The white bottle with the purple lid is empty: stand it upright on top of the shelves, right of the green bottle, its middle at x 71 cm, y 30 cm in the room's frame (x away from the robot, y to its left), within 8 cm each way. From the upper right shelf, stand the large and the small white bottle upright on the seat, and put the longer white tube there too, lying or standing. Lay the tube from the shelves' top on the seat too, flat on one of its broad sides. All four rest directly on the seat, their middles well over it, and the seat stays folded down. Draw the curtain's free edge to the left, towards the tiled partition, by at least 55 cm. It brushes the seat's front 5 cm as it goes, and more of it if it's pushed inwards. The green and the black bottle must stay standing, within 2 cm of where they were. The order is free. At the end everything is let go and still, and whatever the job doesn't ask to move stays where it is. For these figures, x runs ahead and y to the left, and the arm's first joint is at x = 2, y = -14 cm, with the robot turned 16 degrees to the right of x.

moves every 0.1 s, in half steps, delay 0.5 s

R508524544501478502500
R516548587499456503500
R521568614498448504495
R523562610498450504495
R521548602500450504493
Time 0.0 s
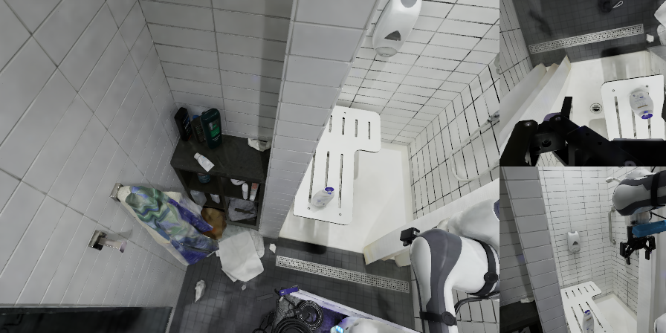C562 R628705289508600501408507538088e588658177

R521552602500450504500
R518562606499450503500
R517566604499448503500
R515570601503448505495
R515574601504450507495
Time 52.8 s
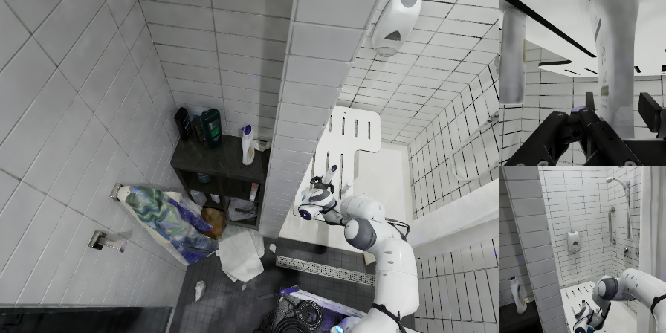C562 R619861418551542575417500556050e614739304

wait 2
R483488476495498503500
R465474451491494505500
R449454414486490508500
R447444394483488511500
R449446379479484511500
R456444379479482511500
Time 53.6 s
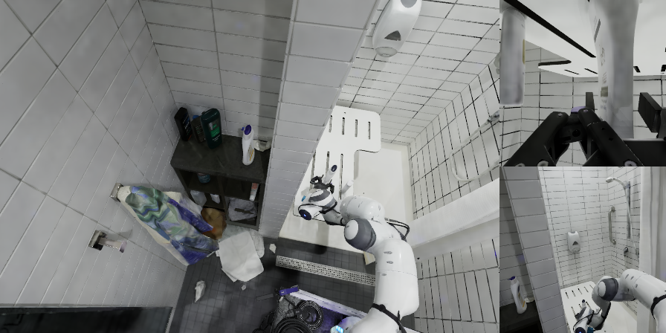C562 R619861418550542575417500556050e614737304

R454450380480484510500
R446454383482486509500e534416472
R429462389487488506500e523440476
R425466394490490504500
R419470399494492499500
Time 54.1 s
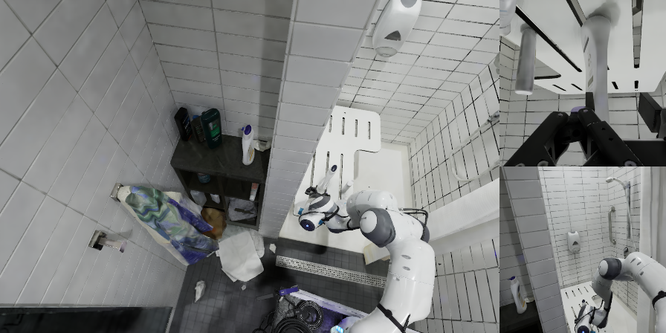C562 R604850395537557573411500545050e619712305

R409470406497494499500
R398474419499496498500e475490501
R396478430497498499500e480506505
R390484455
R381490475499498498500
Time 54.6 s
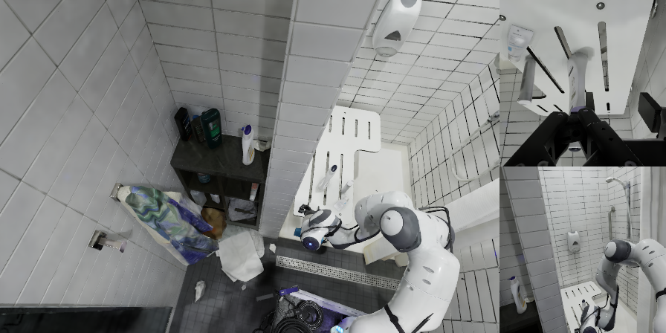C562 R587841367524569568406499534050e623694300

R372496502
R373502515502500496500
R380504534502500496500
R381506540504498495500
R384508553507496496500
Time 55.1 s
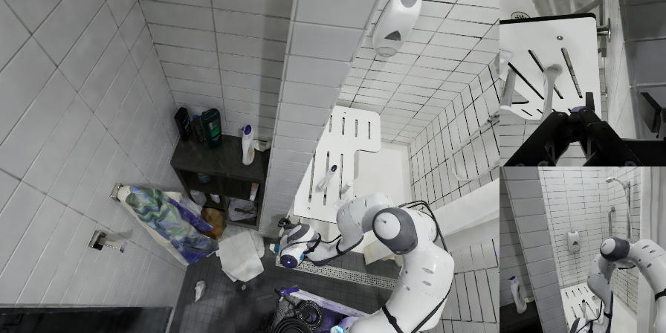C562 R558835350521570568405499530050e614693301

R386512559509494495500
R408514557509492495500
R428512551510492496500
R468508529504496500500
R492504510
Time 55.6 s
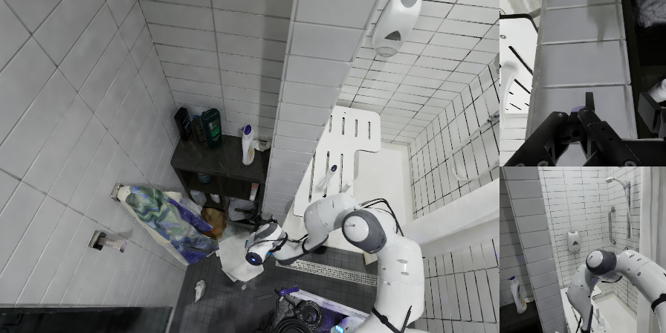C562 R524835357520567572404499527050e594704304

R506500499
R505498497
R502498496
R502498496
hold
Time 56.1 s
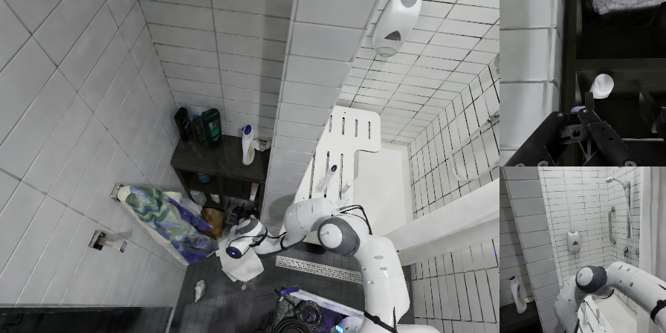C562 R505837368517562577403499523050e581715303

hold
hold
hold
R506520525
R513540548
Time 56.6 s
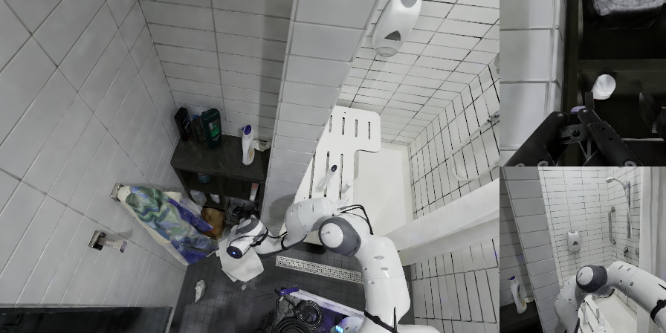C562 R506837368517562576403500522050e581716303

R512550558
R506544548
R501524532
R500518526
R498514513e482506494
R495508508e481500495
R496500512
R500498519
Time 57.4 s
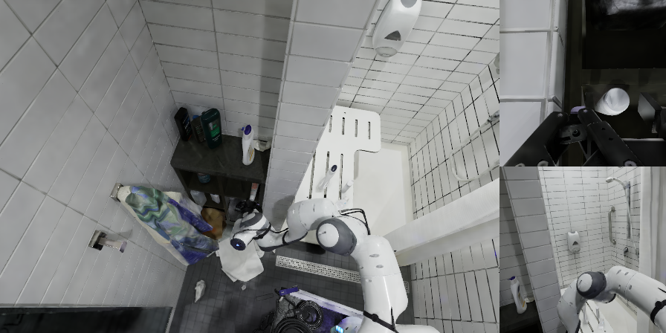C562 R510845378518562576403500523050e582723303

R504504514499500498460
R501506506499500498460
R498504501500500500460
R497502499500500500463
R498502501500500500472
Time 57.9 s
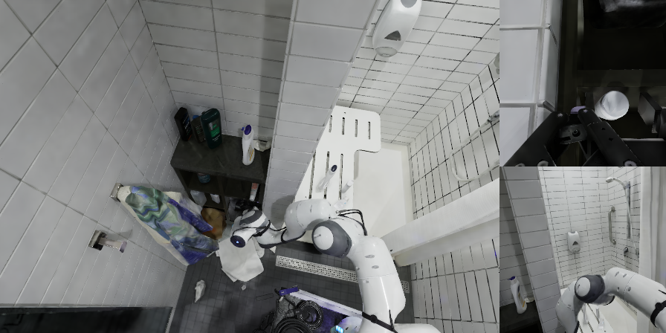C562 R509846381518562577403500523050e579724303

R498502501500500500473
R494492494500500500473
R492480486
R485470465
R483466449502498499490
